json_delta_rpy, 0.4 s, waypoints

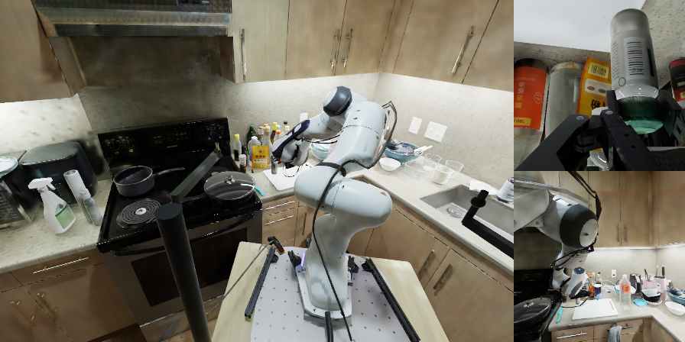R 703 209 153, 53 45 -72, -65 76 -1, 39. Camera -523 156 811, 85 12 -52, 13 -99 0

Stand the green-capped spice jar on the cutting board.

{"arm": {"position": {"x": 111.2, "y": -139.6, "z": 4.5}, "rotation": {"roll": 0.5, "pitch": 0.2, "yaw": -11.6}, "grip": 0.00}}
